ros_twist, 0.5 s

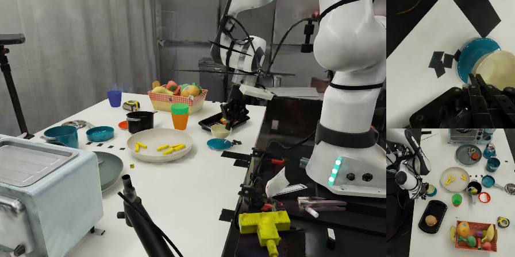R 347 -303 70, 20 24 -95, 65 69 31, 5. Camera 118 756 503, 31 -87 -38, -94 -34 0

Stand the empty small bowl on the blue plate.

twist: {linear: {x: -0.001, y: 0.006, z: -0.003}, angular: {x: 0.00, y: 0.00, z: 0.00}}
gripper: {position: 0.000}
